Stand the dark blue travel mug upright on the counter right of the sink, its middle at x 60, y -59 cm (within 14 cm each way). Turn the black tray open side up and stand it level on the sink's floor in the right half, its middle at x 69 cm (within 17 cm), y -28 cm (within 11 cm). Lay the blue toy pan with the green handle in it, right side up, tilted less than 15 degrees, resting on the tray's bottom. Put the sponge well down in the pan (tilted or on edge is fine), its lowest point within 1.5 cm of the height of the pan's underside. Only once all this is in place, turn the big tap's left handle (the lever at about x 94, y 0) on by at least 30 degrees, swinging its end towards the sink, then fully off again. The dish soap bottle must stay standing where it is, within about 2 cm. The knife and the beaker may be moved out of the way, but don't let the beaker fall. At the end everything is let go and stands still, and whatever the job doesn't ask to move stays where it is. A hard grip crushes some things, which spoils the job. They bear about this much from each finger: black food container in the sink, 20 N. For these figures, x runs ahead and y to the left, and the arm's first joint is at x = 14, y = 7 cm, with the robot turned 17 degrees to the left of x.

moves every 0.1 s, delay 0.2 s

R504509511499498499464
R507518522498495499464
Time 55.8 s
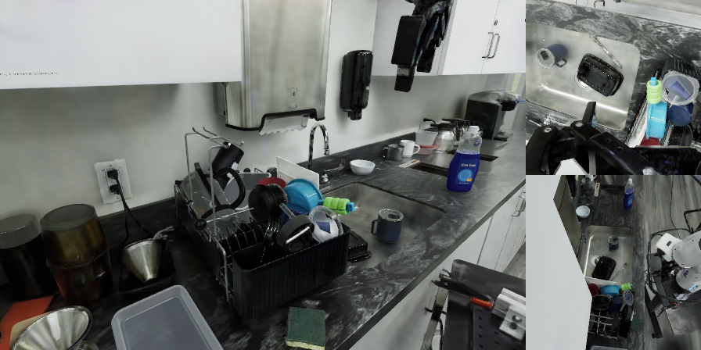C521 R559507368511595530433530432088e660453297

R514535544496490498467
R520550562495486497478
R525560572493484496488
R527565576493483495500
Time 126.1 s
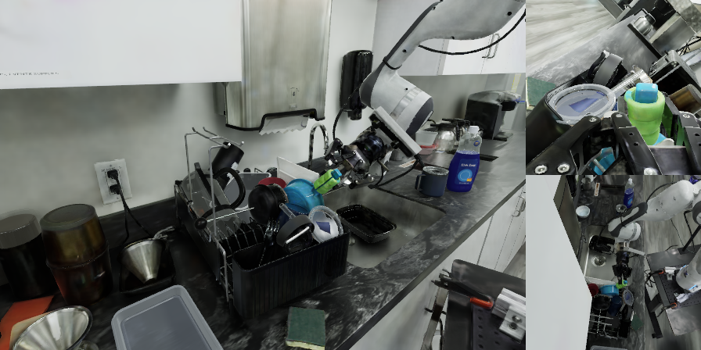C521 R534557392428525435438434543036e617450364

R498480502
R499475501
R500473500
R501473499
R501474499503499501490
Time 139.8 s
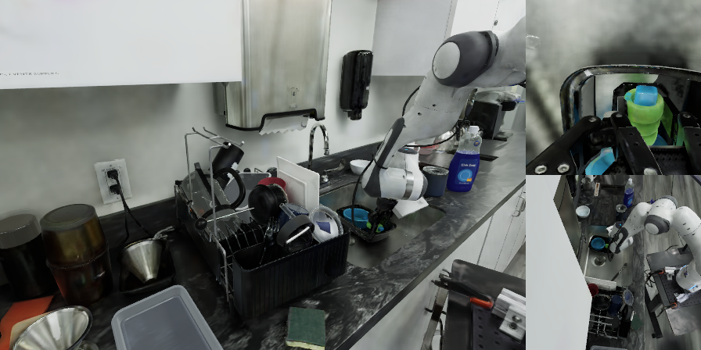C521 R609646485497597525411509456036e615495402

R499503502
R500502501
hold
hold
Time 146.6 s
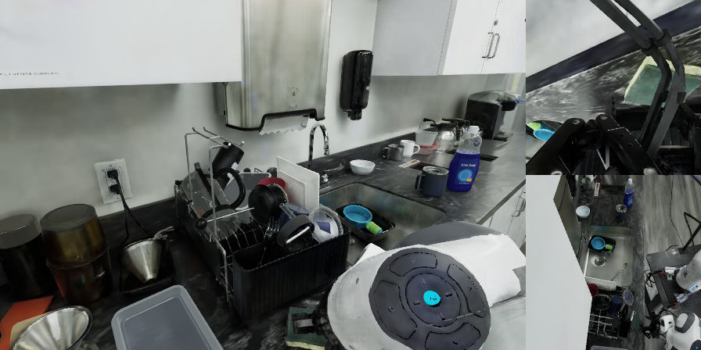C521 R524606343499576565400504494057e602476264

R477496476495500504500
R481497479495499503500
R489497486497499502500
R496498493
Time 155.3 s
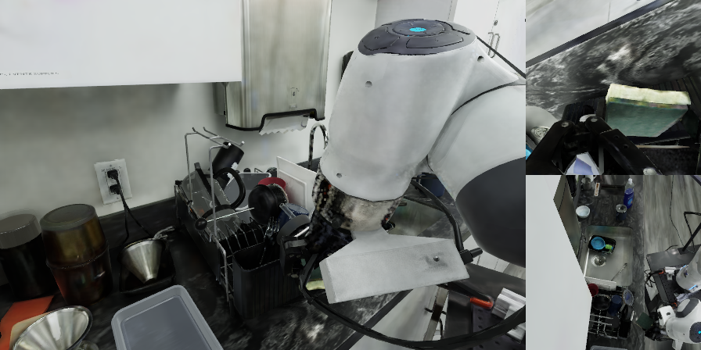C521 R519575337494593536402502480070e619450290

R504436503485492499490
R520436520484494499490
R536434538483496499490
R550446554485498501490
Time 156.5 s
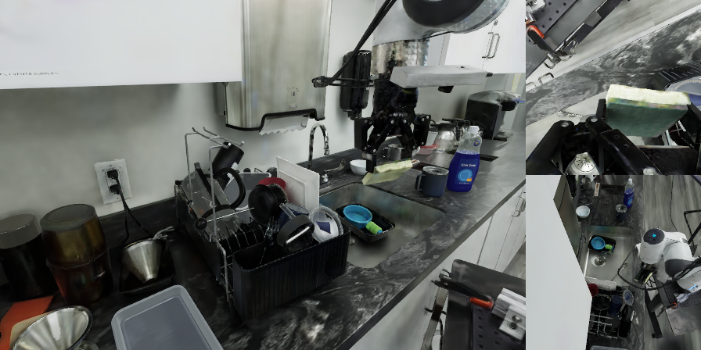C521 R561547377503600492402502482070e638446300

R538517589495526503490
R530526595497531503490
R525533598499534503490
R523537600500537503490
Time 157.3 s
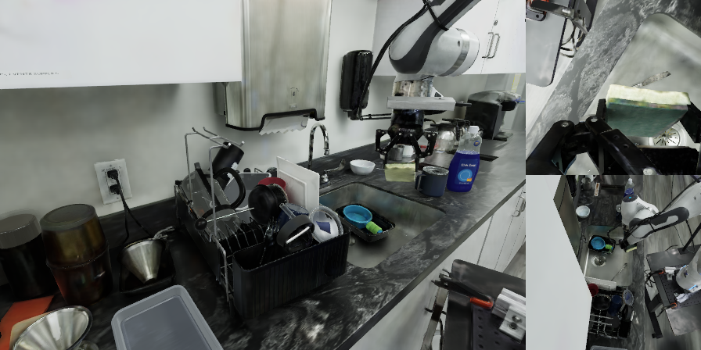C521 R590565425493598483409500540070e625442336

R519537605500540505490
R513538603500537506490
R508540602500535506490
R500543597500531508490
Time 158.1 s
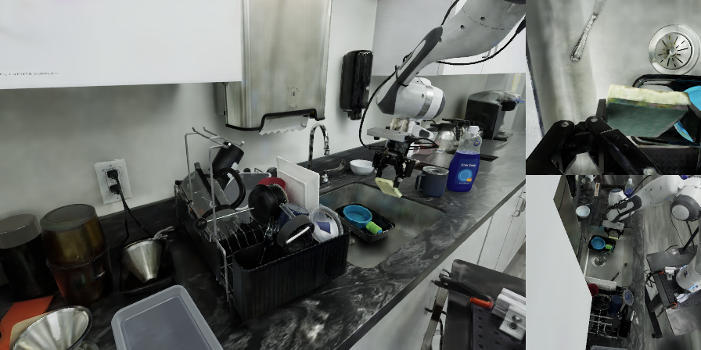C521 R604598474477596487458503591070e622466385

R476544579500518513490
R474542577499517514490
R474540576499517515490
R478529568500514514490
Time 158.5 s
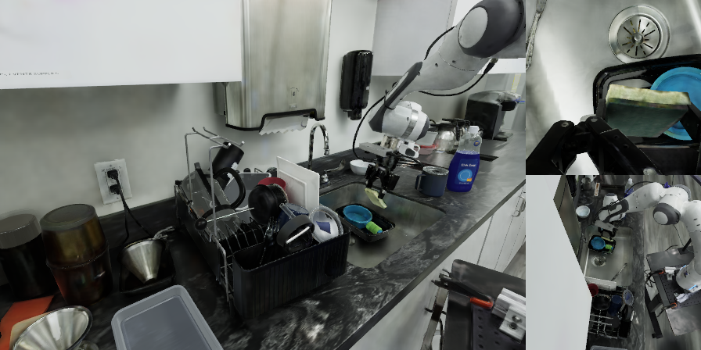C521 R601616491468594489474503597070e623487399

R481519560501511512490
R485503546502508510490
R487490536503506508490
R488481528503504507490
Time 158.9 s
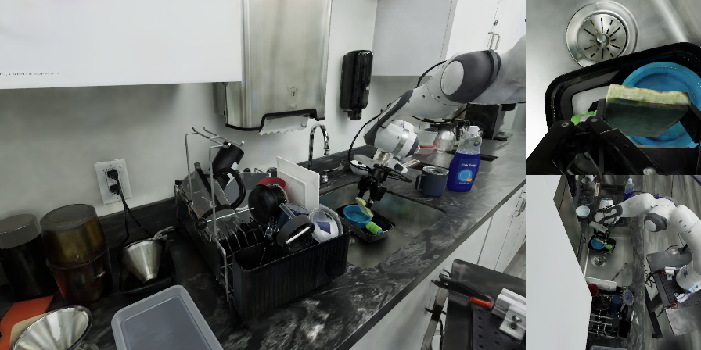C521 R598629502461591489483504598070e624505406

R489476522503503506490
R490475519503503506490
R491476517503503505490
R494480513502502504490
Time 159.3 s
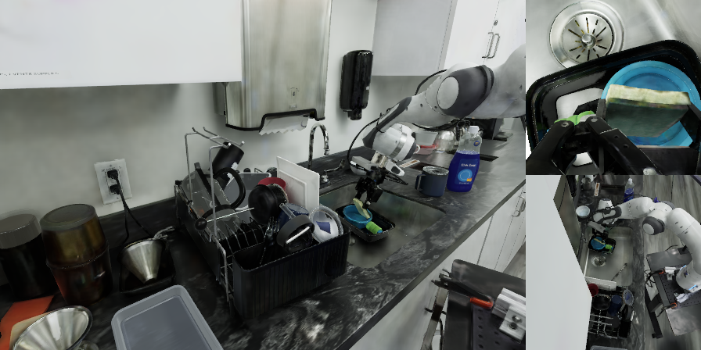C521 R597631506459591491485503599070e625512407

R497487507501501503490
R499493501
R500498498
R500500497
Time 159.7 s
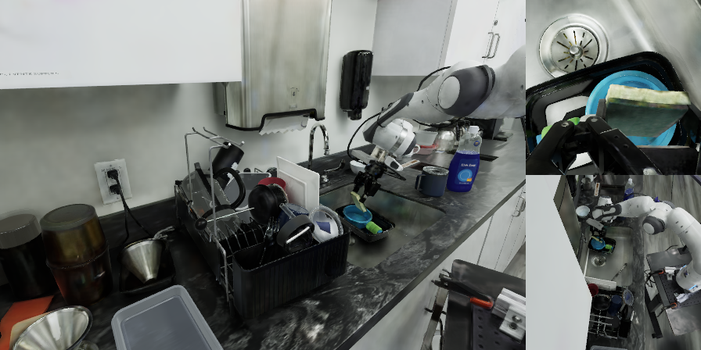C521 R595626511455589494487500599070e625512407

R500500497
R500500497
R500500497
R500500497
R500500497
R500500498
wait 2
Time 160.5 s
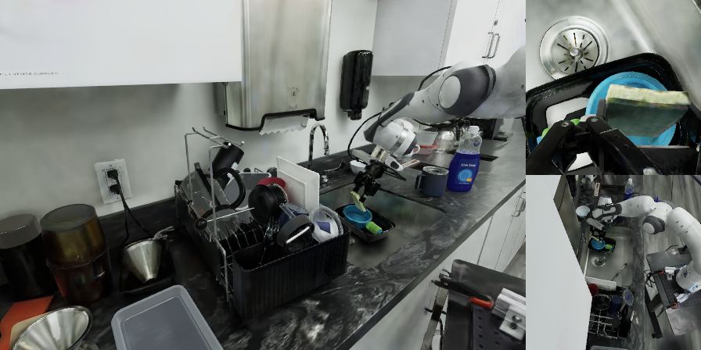C521 R595626510454589494488501599070e626512407

hold
hold
hold
hold
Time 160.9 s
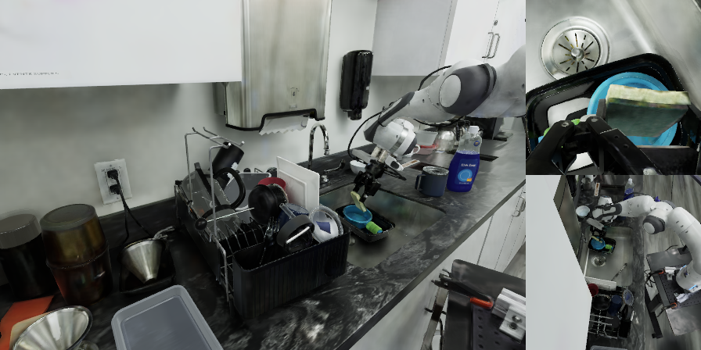C521 R595625510454589493487501599070e626512407

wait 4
R499507501
R498513500
R497522500
R496531501
R497537502
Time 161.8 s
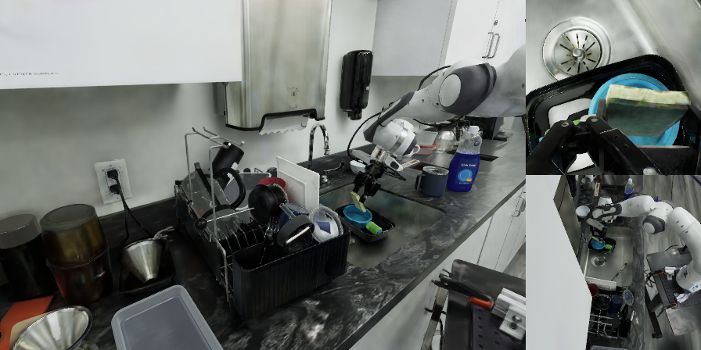C521 R594627509455589493487501599070e625513407

R497539505
R498534508
R498529510
R498521511
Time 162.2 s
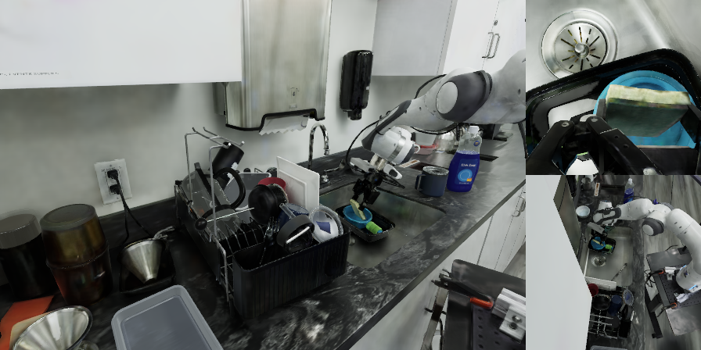C521 R594636507455589492487502599070e625517408

R498516511
R498512511
R498509510
R498507509
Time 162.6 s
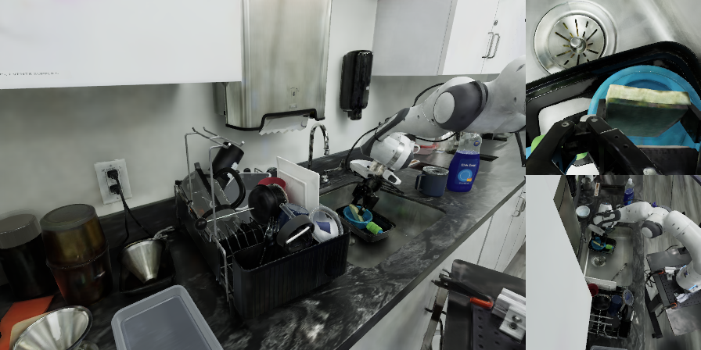C521 R594640507455589492487502599070e625521408

R498506508
R498506507
R498506507
R498505506
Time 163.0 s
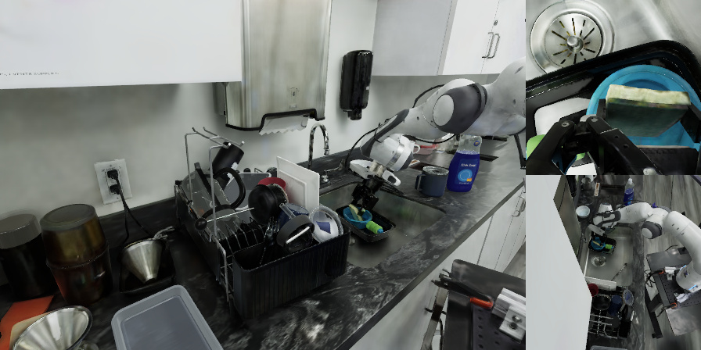C521 R594640508455589493487501599070e625523408

R499502506
R499499505
R500498504
R500498502
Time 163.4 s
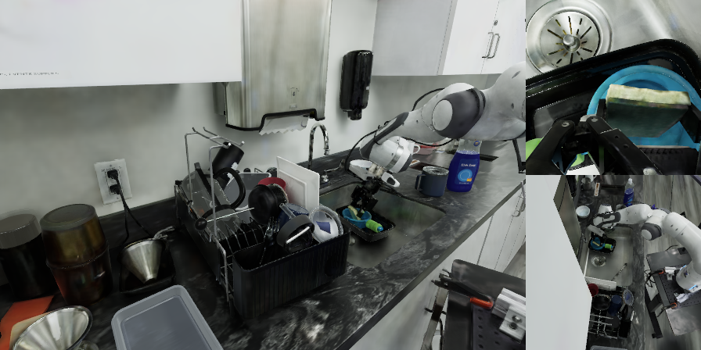C521 R593642509455589493487501599070e624525408

R501498500
R501498499
R501498499
R501498499
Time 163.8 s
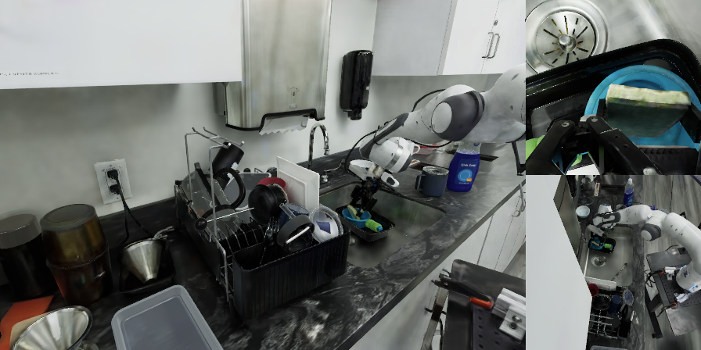C521 R593642510455589494487500599070e624527408

R501498499
R501498499
R501498499
R501498499
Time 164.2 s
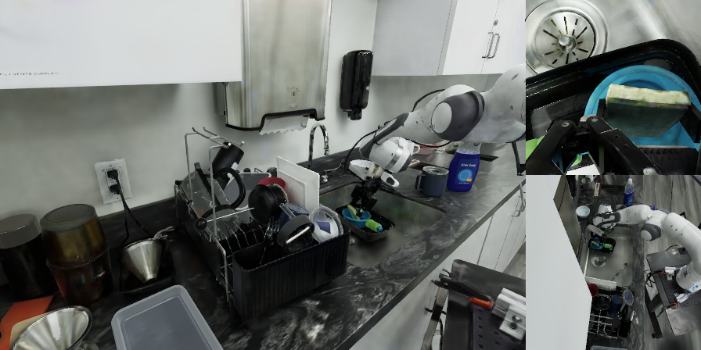C521 R593642510455589494487500599070e624527408

R501499499
R501499499500500500519
R501499499500500499519
R500499499500500499519
R500499499500500499512
hold
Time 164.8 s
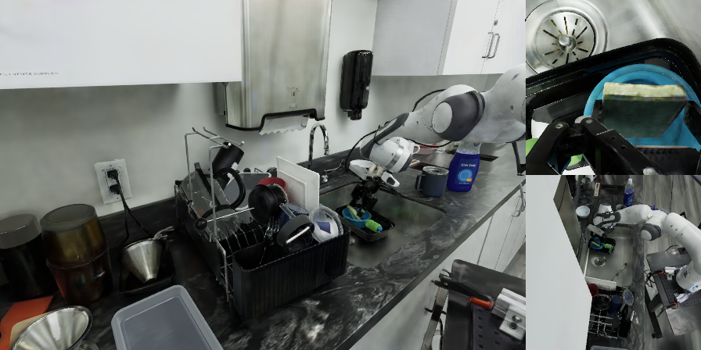C521 R593642510455589494487500599081e625527408

hold
hold
hold
R500500498
R500500498
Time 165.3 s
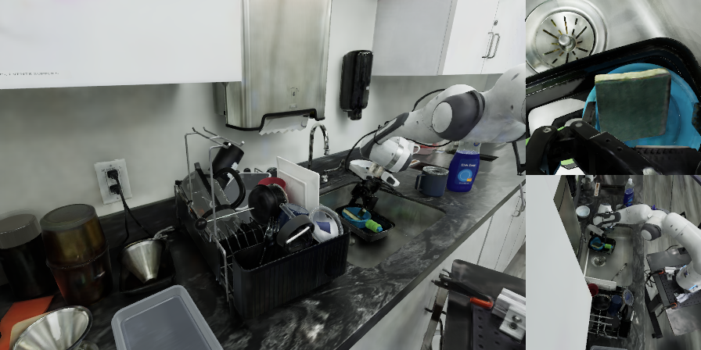C521 R593642510455589494487500599089e625526408

hold
hold
hold
hold
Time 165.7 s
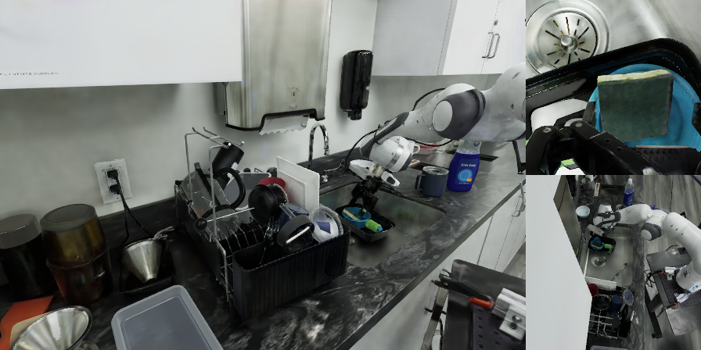C521 R593641509455589493487501599089e625526408

hold
hold
R504495501
R507488501
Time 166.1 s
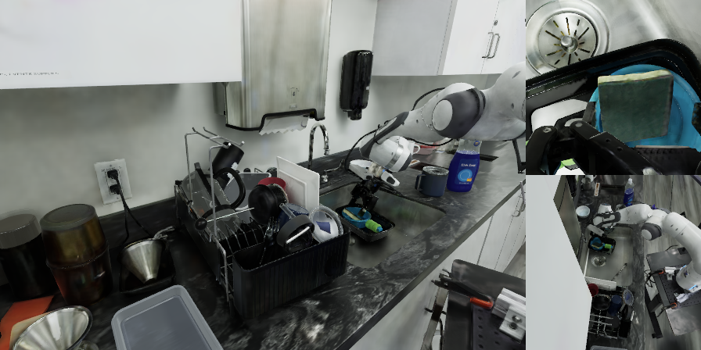C521 R593641509455589494488501599089e625525408

R513476502
R519465502
R524455498501496498500
R527449492501492496500
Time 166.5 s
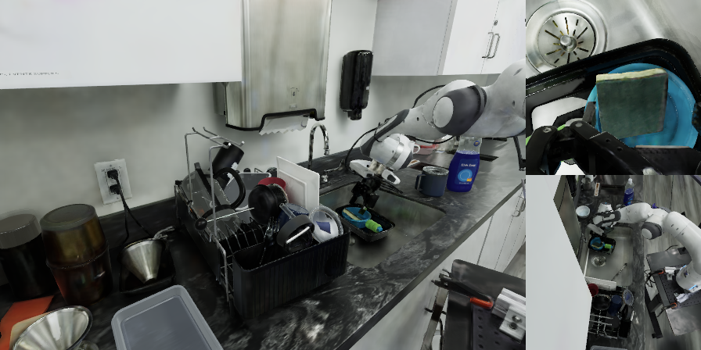C521 R595637511456590495488500599089e625520408

R524451483502486493500
R520455475502482491500
R516461470502480489500
R513466468503478487500
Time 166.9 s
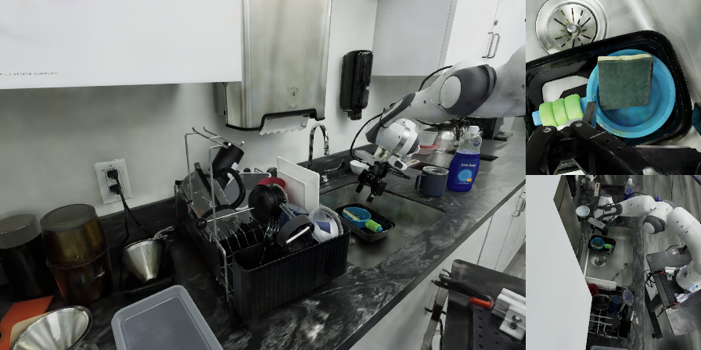C521 R602623511462593495480497598089e625508407

R512468469504478486500
R512469471505478486500
R512469473505478486500
R513469474506478487500
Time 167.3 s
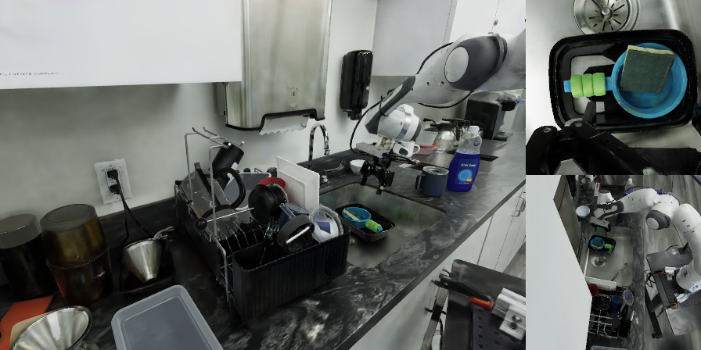C521 R606614504477597492460498592089e622494402

R511474479505482489500
R509479483504485492500
R507487489503490495500
R505493495502493497500
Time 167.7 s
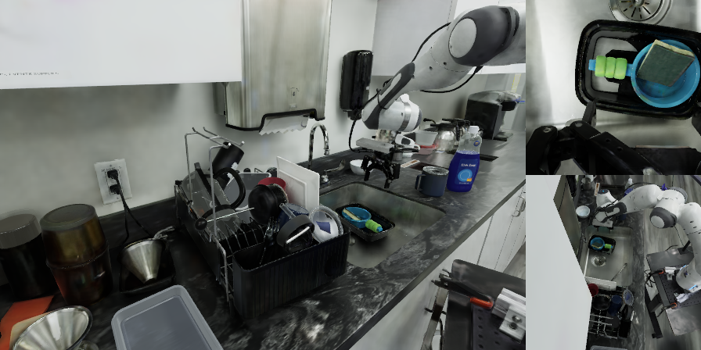C521 R608607498489599493445500584089e619484398

R504498499501496499500
R502499503501497499500
R501500505
R500499506
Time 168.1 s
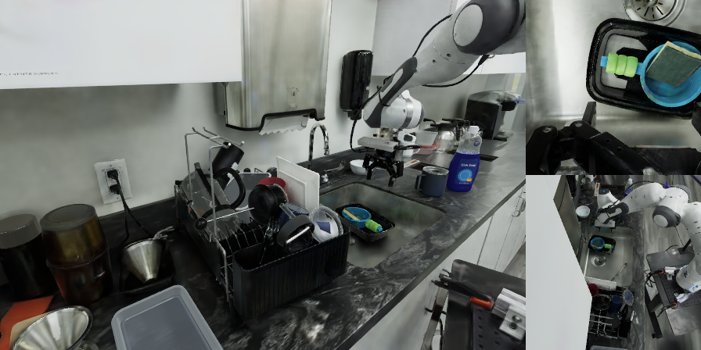C521 R609604495493600493441501581089e618479395

R500499505
R500499505
R500499504
R500500504
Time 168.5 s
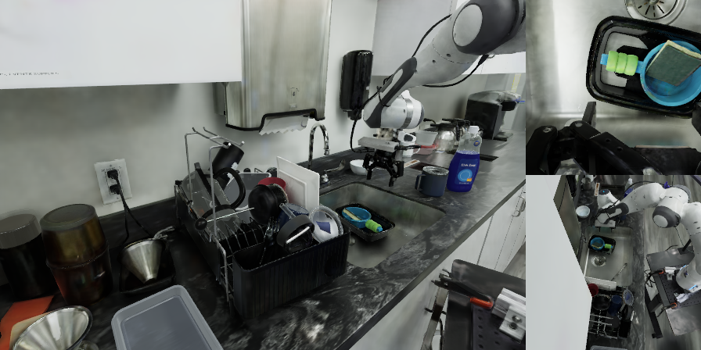C521 R610604495493600494440501580089e618479395

R499500503
R499500503
R499501502
hold
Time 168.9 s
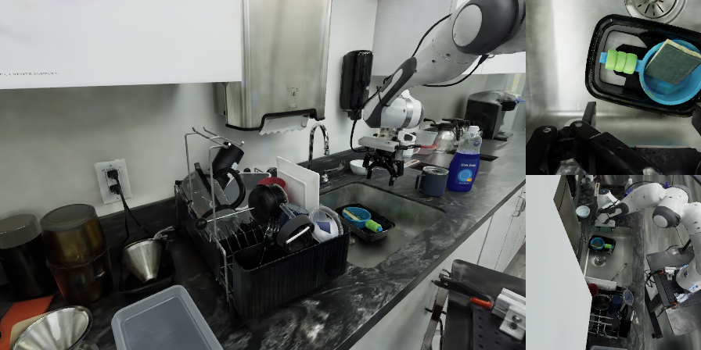C521 R610604496494600495439500580089e618479395

R500502501
R500502500
R500502500
R500502500
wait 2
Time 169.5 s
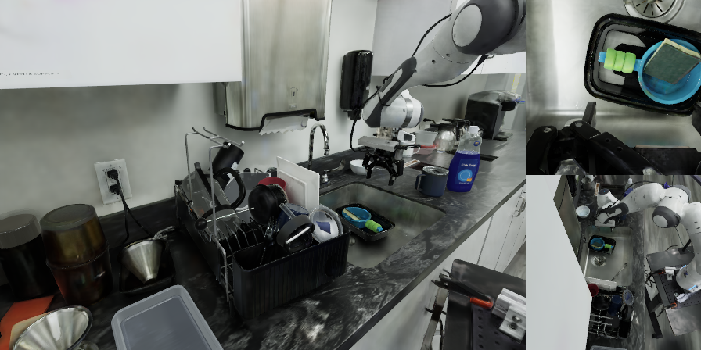C521 R610604496494600495439500579089e618479395

hold
hold
hold
hold
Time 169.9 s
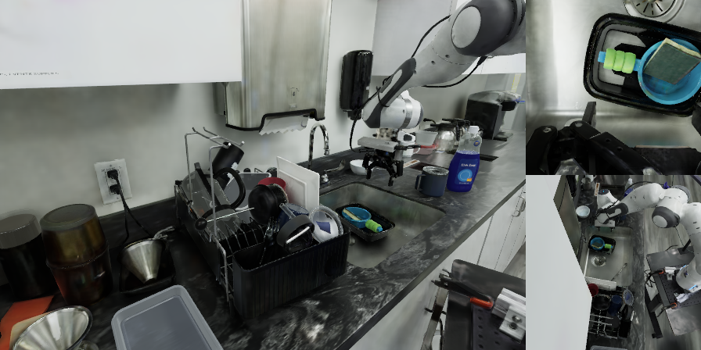C521 R610604496494600495439500579089e617480395

hold
hold
R490499495501500506460
R481498490501500511460
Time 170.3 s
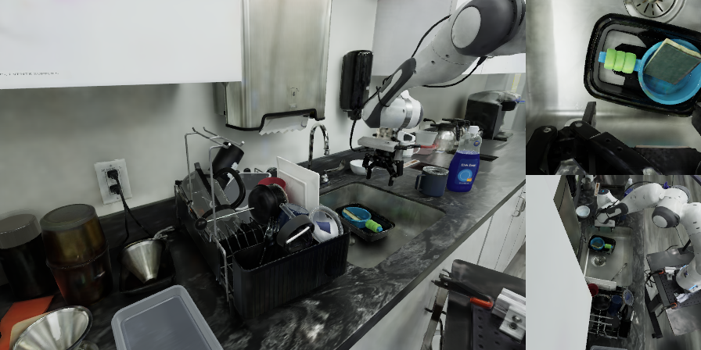C521 R610604496494600495439501579089e618480395

R463495481503500522460
R451493473505499530466
R444488466507499535476
R443485462508500536486
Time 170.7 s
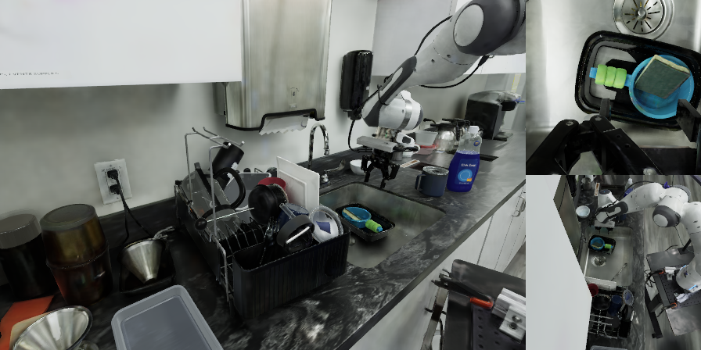C521 R600605494477597495440490579055e621479395

R442483462512500534500
R442484463516500531500
R444487466522500526500
R447490468526500522500
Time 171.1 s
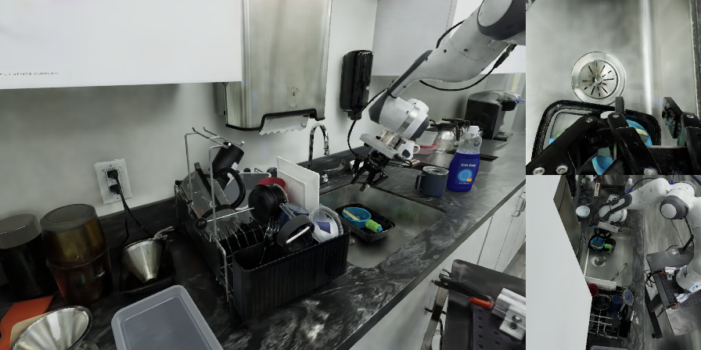C521 R580602487442581503449460577041e630475393

R454493473528501516500
R472497480521501509500
R477501485520502507500
R486503490516502504500
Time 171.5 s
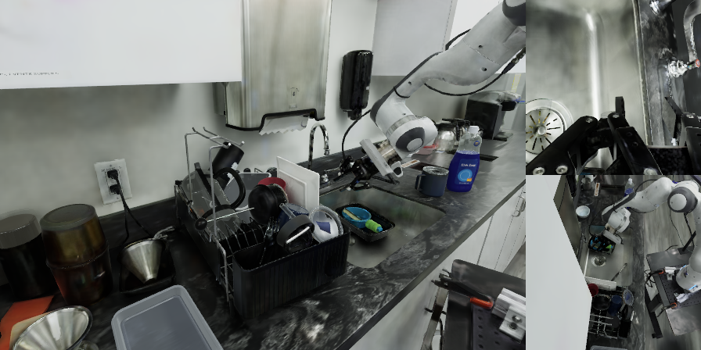C521 R562598481425562522462431562041e638475392

R482503491518502505500
R485504491515502503500
R478504490518502505500
R483504492515502503500
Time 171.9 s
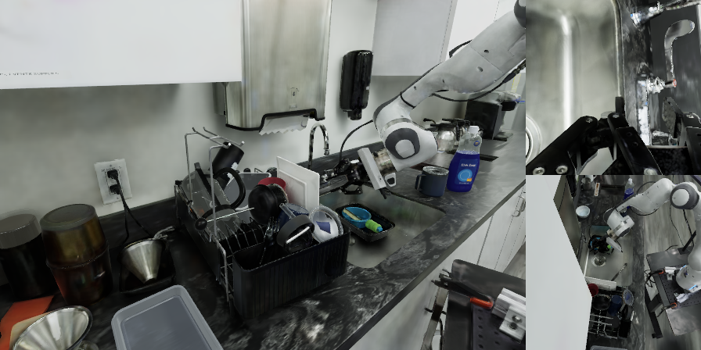C521 R555597480421550534469418549041e643480394

R471504497520504505500
R461504503525505508500
R452507515526507508500
R448514523524509507500
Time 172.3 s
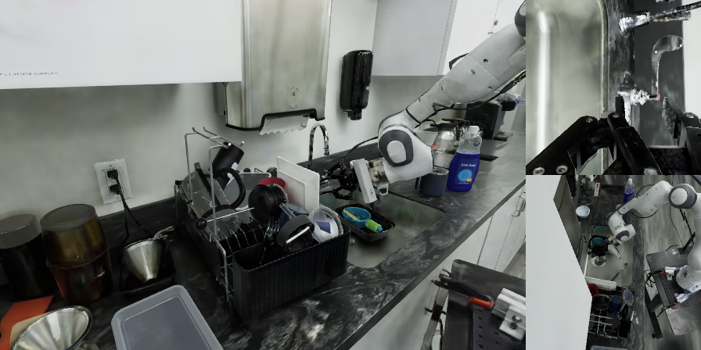C521 R546597479419536545477408532041e645486397

R456518524517508504500
R465518522512507501500
R480514514506504499500
R492510508503503498500
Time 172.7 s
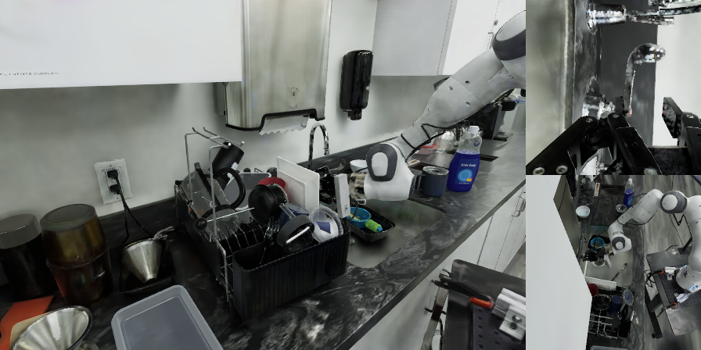C521 R532598486420518558487402512041e641496402

R499507503
R502506499
R502506496
R501506494498500497500
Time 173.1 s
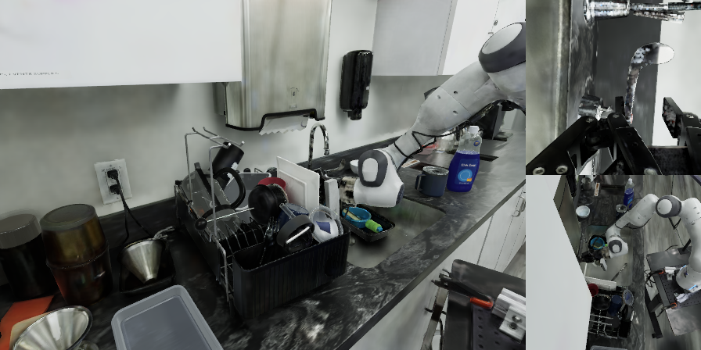C521 R530599489422515561488401508041e639500404

R500505494
R499504493
R499502494
R500501495
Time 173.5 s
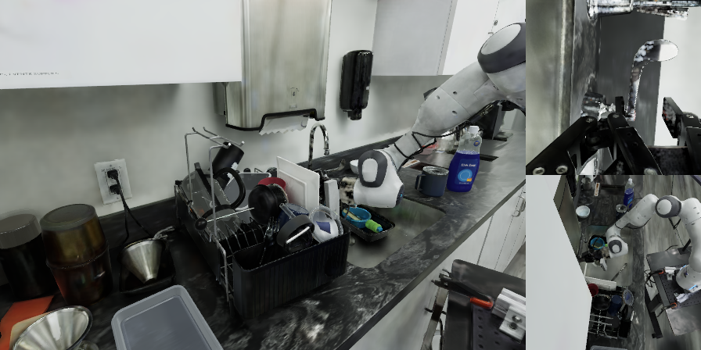C521 R530601489423516561487401509041e638501404

R502499497
R502498498
R502497499
R501497499
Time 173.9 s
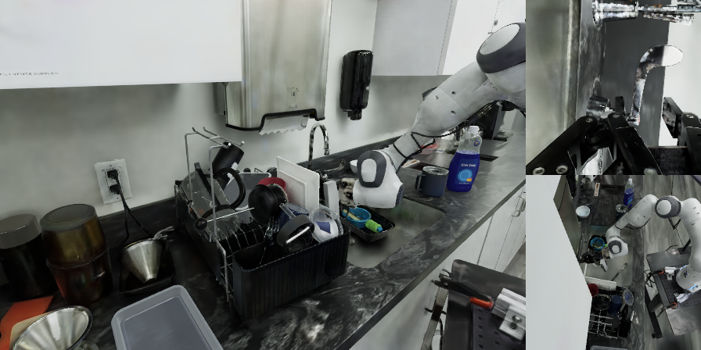C521 R530601488422518561485402510041e638500404

R501498499
hold
hold
hold
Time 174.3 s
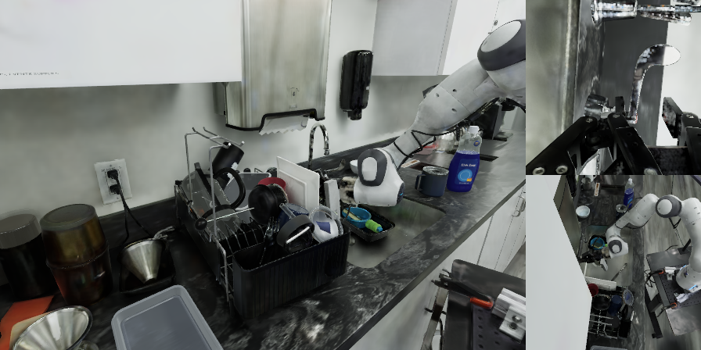C521 R530601488422518560484402509041e637499404

hold
hold
hold
R494501505
R487502509
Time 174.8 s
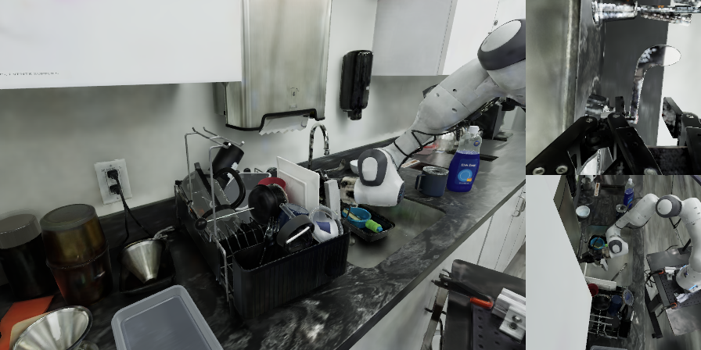C521 R530601488422518560484402510041e637499404

R477504517
R467507524
R464511528
R464514529
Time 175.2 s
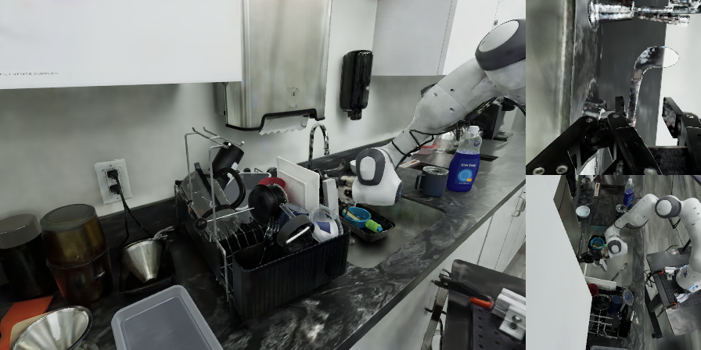C521 R528600489422518560485402510041e635499404

R472516525
R480517522
R490516517
R497515513
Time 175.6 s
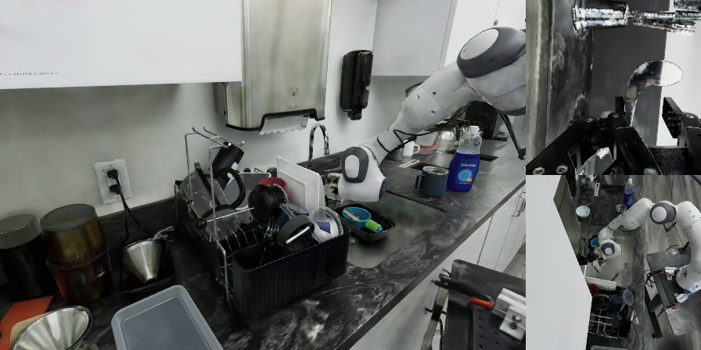C521 R518600494421518559485402509041e627503406

R500514510
R501513508
R500512507
R499511506
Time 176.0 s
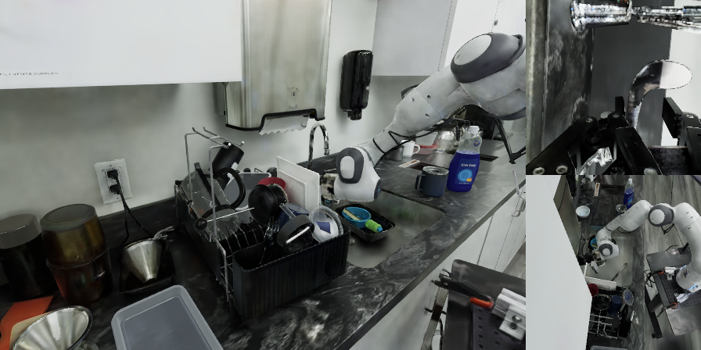C521 R516601497422518560485402509041e625505406

R499510505
R498507503
R498504502
hold
